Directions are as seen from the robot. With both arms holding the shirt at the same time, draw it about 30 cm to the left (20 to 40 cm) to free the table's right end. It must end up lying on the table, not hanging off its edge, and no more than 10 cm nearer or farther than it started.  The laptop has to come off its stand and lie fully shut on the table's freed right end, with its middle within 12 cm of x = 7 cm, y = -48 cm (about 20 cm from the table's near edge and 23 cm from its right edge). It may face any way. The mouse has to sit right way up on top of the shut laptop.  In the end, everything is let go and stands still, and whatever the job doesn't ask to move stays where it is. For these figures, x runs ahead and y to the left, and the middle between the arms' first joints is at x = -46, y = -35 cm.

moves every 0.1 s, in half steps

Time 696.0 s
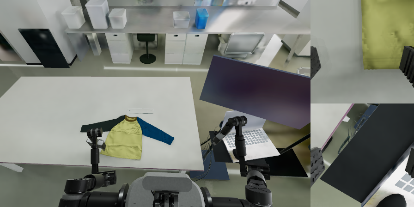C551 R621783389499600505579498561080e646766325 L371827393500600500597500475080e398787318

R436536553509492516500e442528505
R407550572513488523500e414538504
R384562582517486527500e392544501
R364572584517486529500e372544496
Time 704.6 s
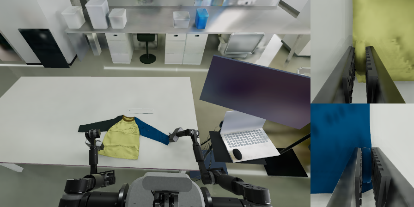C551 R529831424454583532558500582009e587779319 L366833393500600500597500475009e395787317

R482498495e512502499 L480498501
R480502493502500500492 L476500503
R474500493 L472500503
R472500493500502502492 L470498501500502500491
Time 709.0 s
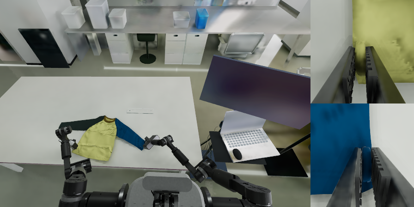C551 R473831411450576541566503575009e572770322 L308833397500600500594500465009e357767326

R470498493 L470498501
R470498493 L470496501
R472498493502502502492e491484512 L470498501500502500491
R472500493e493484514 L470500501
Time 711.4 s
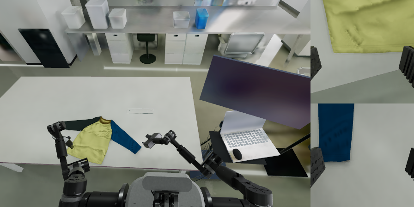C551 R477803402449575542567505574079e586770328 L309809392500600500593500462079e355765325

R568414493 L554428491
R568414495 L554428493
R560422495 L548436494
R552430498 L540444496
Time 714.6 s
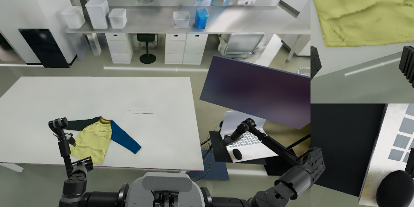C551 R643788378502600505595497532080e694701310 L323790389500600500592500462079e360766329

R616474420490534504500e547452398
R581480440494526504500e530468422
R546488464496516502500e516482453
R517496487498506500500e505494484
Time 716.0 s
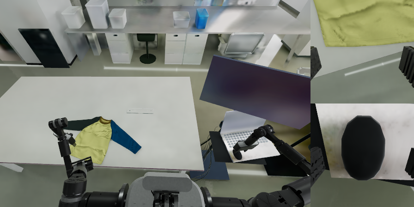C551 R660789368499600500599501516080e700695295 L323790389500600500592500462079e360766329

R502526500
R502526498
R500526498
R500528498
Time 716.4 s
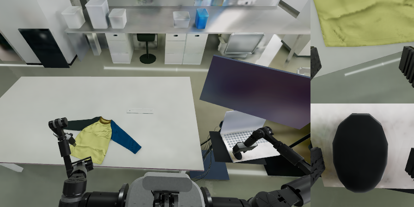C551 R661795368499600501599500516080e700697295 L323790389500600500592500462079e360766329

R500520498
R500512498
R500512500
R500508500502500500495
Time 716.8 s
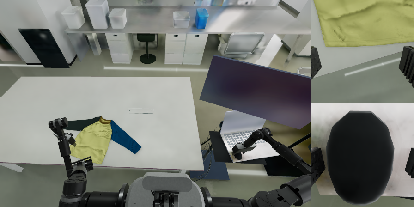C551 R661798368500600501599500516078e700697296 L323790389500600500592500462079e360766329

R500502500502500500495
R500500498500500500490
R500500498500500500490
R500500500500500500490
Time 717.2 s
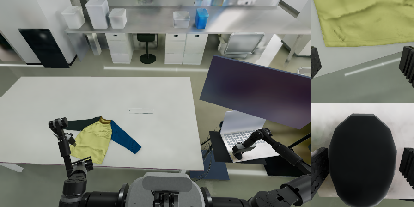C551 R661798368499600501599500516065e700698296 L323790389500600500592500462079e360766329

R502500500500500500490
R500500500500500500490
R500500500500500500490
R500500500500500500490
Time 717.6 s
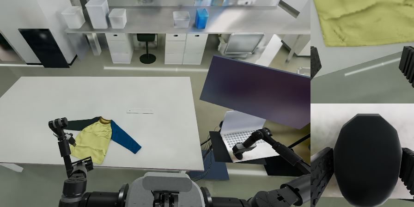C551 R661798368499600501599500516059e700698296 L323790389500600500592500462079e360766329

R500500500500500500495
R500500500500500500495
R500484500500500500495
R500468500500500500505
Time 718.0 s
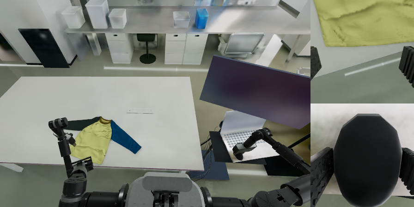C551 R661798367500600500599500516059e700697296 L323790389500600500592500462079e360766329

R490448500
R478432503
R470428507
R468430507
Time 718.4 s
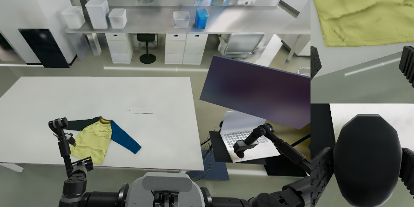C551 R657785367500600500599500515059e700694295 L323790389500600500592500462079e360766329

R480460507
R494488504
hold
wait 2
R490502504498496496500e495506518
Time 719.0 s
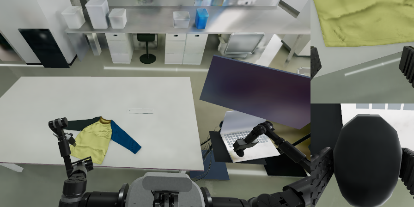C551 R655780367500600501599500516059e700693295 L323790389500600500592500462079e360766329

R467512514493484488500e481524557
R431526525489470482500e459550598
R397536529487462479500e434580625
R369542528489460478500e412608630
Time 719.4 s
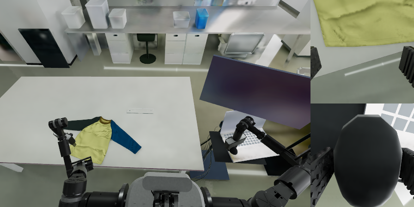C551 R642784373517598495592486537059e690705316 L323790389500600500592500462079e360766329

R355542519491464484500e397624617
R358538509492474492500e394622589
R382530500494484496500e407604560
R422520496496490500500e437568533
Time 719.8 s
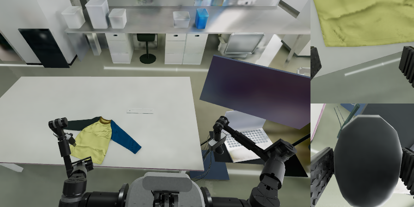C551 R619790375526596494584481551059e672726333 L323790389500600500592500462079e360766329

R462510496e474528511
R490504498
hold
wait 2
R490504506502502500500e492504504
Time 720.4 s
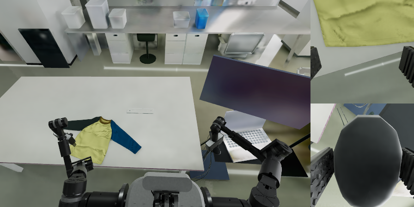C551 R614791375525597494583482553059e667730335 L323790389500600500592500462079e360766329

R463516530506508504500e471516517
R425532558510514508500e441534531
R389546575513520511500e410548542
R358556583511524516500e384556544
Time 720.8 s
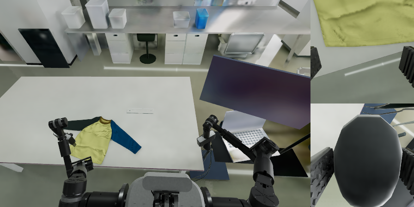C551 R598799389519598500590483540059e653737341 L323790389500600500592500462079e360766329

R332566580511528518500e360562541
R309572567509530518500e341562533
R298574546505528518500e329556520
R295572522503528516500e326548506
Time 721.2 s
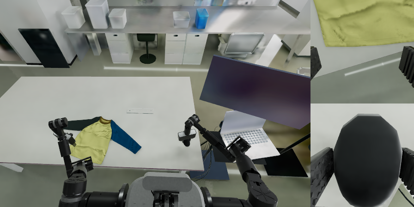C551 R560814404508600504598492515059e622749347 L323790389500600500592500462079e360766329

R298570496499526514500e327538492
R309564475497522512500e337526482
R328552458494518508500e355514475
R356540451494512506500e379506474
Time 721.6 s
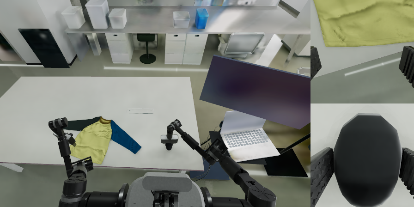C551 R524827400502600502600498498059e591754344 L323790389500600500592500462079e360766329

R392528455496508506500e413502476
R434514469496504504500e449500484
R473504485e478498495
R494500496
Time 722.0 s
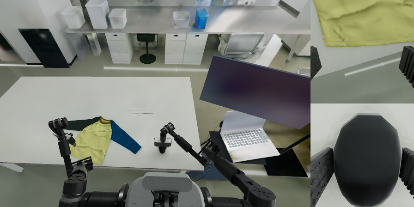C551 R512830395499600500600501495059e580754341 L323790389500600500592500462079e360766329

hold
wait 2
R500508500
R500516500
R498516500
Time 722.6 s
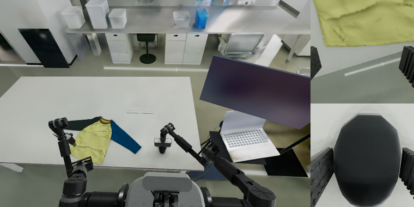C551 R512832395499600500600501495059e580754341 L323790389500600500592500462079e360766329

R500516498
R500510498500500500521
R500504500500500500521
R500500500500500500509
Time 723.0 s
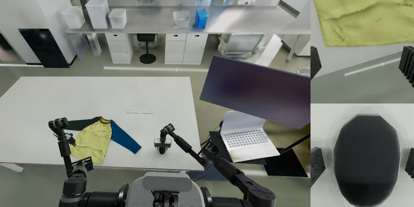C551 R512834395499600500600501495079e579754341 L323790389500600500592500462079e360766329

hold
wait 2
R500472500
R498442500
R512424503502500500495
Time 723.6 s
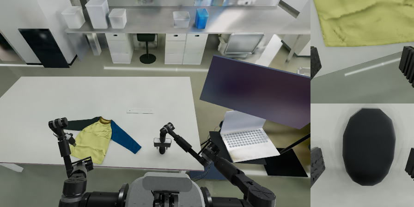C551 R512827393499600499600501495078e581754342 L323790389500600500592500462079e360766329

R526416503502500500495
R540416504502500500490
R550418504502500500490e557482525
R546430506502500500490e551480524
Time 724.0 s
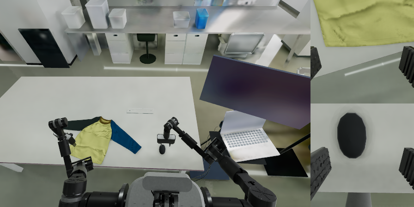C551 R520809393499600499600501495065e590752346 L323790389500600500592500462079e360766329

R542440508502500500490
R522468505500500500490
R508492504502500500490
R502498500500500500490
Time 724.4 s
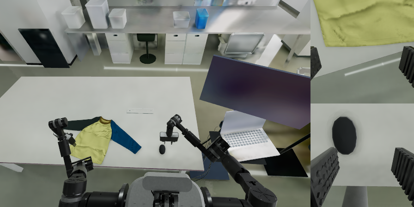C551 R524803393499600500600501496050e594750348 L323790389500600500592500462079e360766329

R502500500500500500490
R500500502500500500490
R500500500500500500490
R500500500500500500490
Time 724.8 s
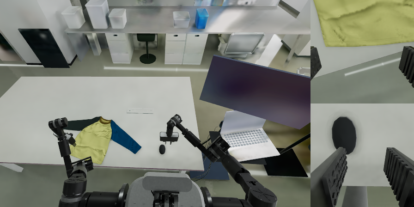C551 R524803394499600500600501496036e594750348 L323790389500600500592500462079e360766329

R500500500500500500490
R500500500500500500490
R500500500500500500490
R500500500500500500490
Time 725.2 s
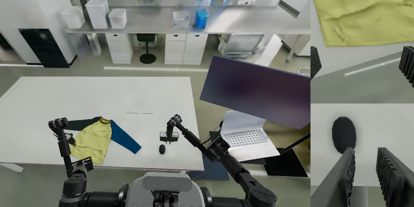C551 R524803394499600500600501496021e594750348 L323790389500600500592500462079e360766329

R500500500500500500490
R500500500500500500492
R500500500500500500494
R500500500500500500495
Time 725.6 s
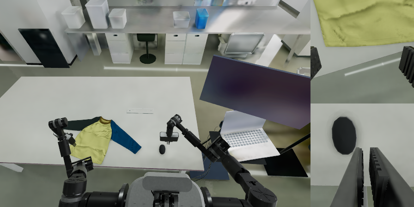C551 R524803394499600500600501496005e594750348 L323790389500600500592500462079e360766329

R500500500500500500495
hold
hold
hold
R516504507504498494500e504496502
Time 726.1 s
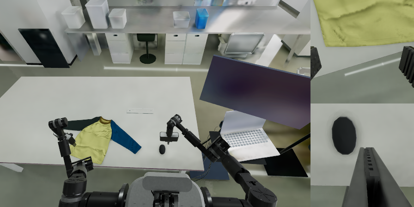C551 R525803394500600500600500496000e595749348 L323790389500600500592500462079e360766329

R567514527511490475500e518488509
R631518554518482455500e539478516
R688508579523478435500e555466523
R733482595526478421500e569456527
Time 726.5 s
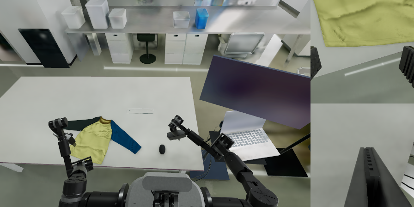C551 R549806404530594514595469507000e601746351 L323790389500600500592500462079e360766329

R755442600524478411500e579448526
R761406594520482405500e583442522
R744376581518488407500e583440518
R715360562514492415500e579440512
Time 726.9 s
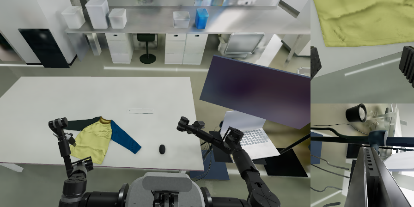C551 R603788424579551534551414509000e618734355 L323790389500600500592500462079e360766329

R672364542511498427500e568446509
R623386526507502444500e548458504
R571432513504502468500e530474501
R526474503502500490500e514490499
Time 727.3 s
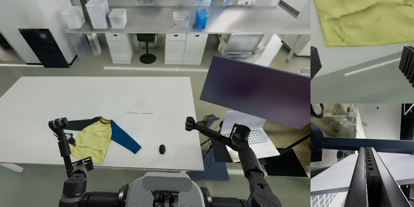C551 R631765430592512537511401505000e628726356 L323790389500600500592500462079e360766329

R506494500
hold
hold
hold
L504502504e500500502
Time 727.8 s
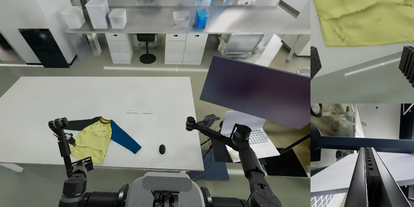C551 R632765430592512537511401505000e629726356 L323790389500600500592500462079e360766329

L515508511e506500504
L533516522498498498500e512502509
L552524536496498496500e519502513
L570530545496498498500e525504517
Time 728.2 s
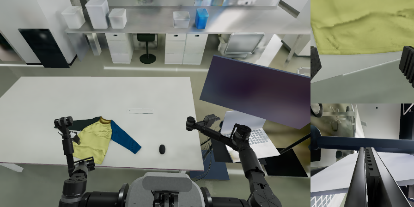C551 R632765430592512537511401505000e629726356 L331794395501600499593499464079e363767331

L589536552496498498500e533506518
L607540557496498496500e539506522
L623544558496498496500e543504526
L639546558494498496500e549504528
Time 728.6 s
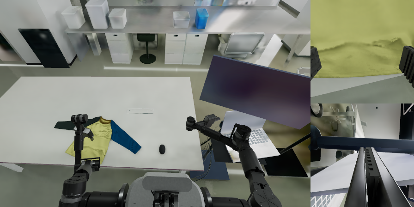C551 R632765430592512537511401505000e629726356 L350802406503600496594496467079e370768335

L655546553494496496500e555502529
L669544550496496498500e559502529
L682542541496498498500e563500529
L690540531494498500500e568498531
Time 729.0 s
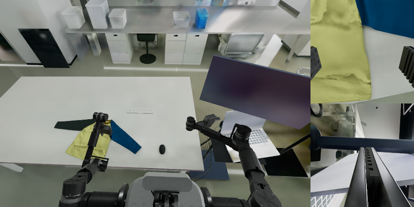C551 R632765430592512537511401505000e629726356 L391813417505600492596493473079e384768342

L695536519496496500500e572494531
L701530509498496500500e573494527
L698526497498496502500e577490526
L696522487498496502500e577486524
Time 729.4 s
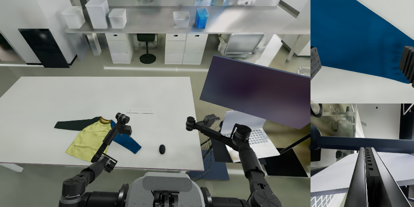C551 R632765430592512537511401505000e629726356 L427819419504600491597494478079e397767347

L691518477500496502500e577484522
L681512467502494502500e577482518
L670508460502494504500e575482515
L656506455502494504500e575478513
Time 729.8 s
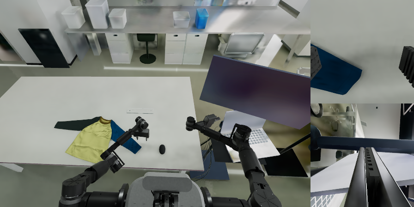C551 R632765430592512537511401505000e629726356 L470823412503600492599496486079e415763351

L644504453504496502500e568478509
L630502452504496504500e564478507
L614500453504494504500e560478505
L598498457506494502500e552482502
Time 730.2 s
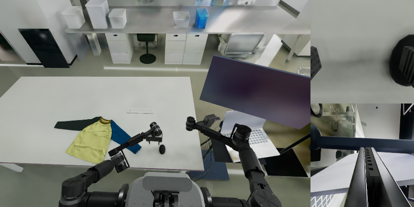C551 R632765430592512537511401505000e629726356 L496824402501600496600499492079e428758353

L582498460506496502500e544484500
L568500465506496502500e538484500
L553498473e532486500
L535498480502498502500e524490499
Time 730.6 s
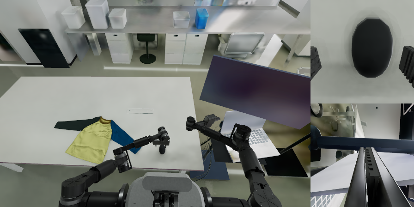C551 R632765430592512537511401505000e629726356 L509824396500600499600500495079e435756353

L522498489e514494499
L508500496e504498500
hold
hold
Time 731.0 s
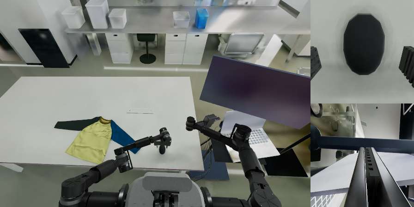C551 R632765430592512537511401505000e629726356 L511824394499600500600500495079e437755353

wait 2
L502510498
L502522494
L502526492500500498500e511532471
L502518494e512532467
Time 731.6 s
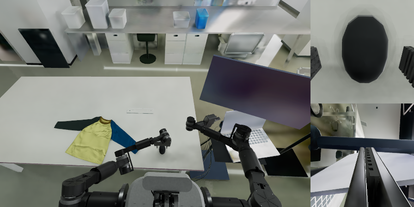C551 R632765430592512537511401505000e629726356 L511827394500600501600500495079e438758350

L506522490
L504526496
L500520498
L500518498e511514481
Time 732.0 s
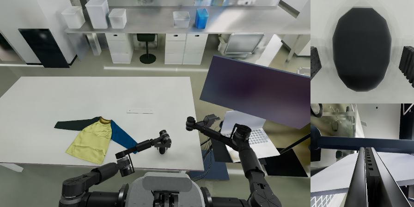C551 R632765430592512537511401505000e629726356 L512831394500600500600500495079e439760347

L500520500e513516479
L504518494
L500512498
L500506500500500500495
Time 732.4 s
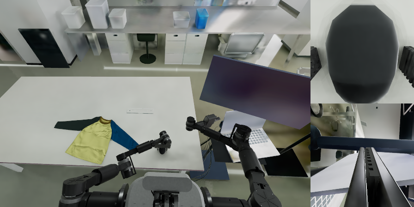C551 R632765430592512537511401505000e629726356 L512834394500600500600500496078e441762345

L500502500500500500495
L500500498500500500490
L500500500500500500490
L500502500500500500490
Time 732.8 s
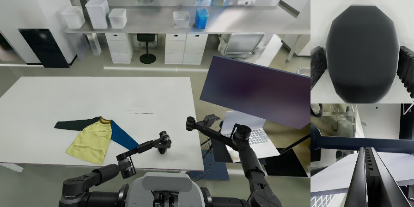C551 R632765430592512537511401505000e629726356 L512835394500600500600500496065e441762345

L500500500500500500490
L500500500500502500490
L500500500500500500490
L500500500500500500495
